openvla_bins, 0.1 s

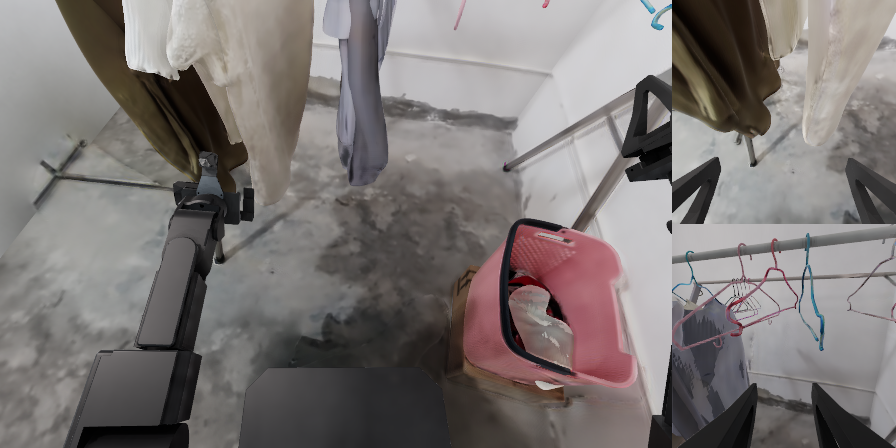R 347 -143 311, -10 -95 30, 99 -8 6, 42. L -241 -72 640, -8 -46 88, 99 8 13, 99. Base. Camera 1306, 0 -50 -86

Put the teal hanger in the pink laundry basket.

134 123 132 108 127 128 105 128 128 128 128 128 128 253 128 128 128
